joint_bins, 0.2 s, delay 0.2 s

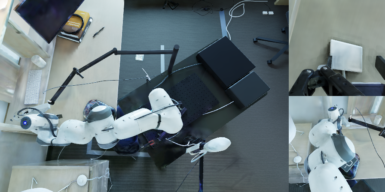R joints -8 69 -38 -66 27 127 -114, 626 -440 16, -9 -22 -97, -95 30 3, 74. Camera 197 93 1291, -16 -23 -96, -83 56 0

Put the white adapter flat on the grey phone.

128 128 128 128 128 128 128 217
